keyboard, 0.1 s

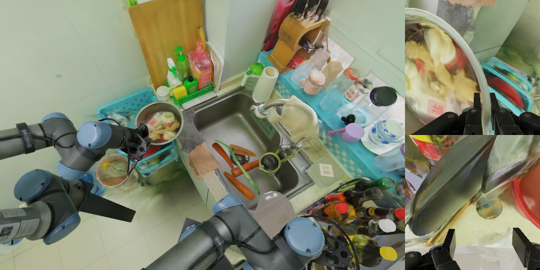R 345 769 -35, 42 90 -14, -31 0 -95, 65. L -233 771 360, 21 91 36, -46 41 -78, 11. Camera 945, 0 89 45, 100 0 0

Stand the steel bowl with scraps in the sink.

R> x1 L> d28 r2 w16 e1 x11
